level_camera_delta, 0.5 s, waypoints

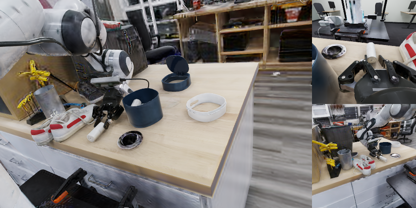R -307 412 682, -30 38 -88, -95 0 32, 43. Camera 431, -10 47 88, 98 21 0

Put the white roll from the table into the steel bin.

R503499501500500500497
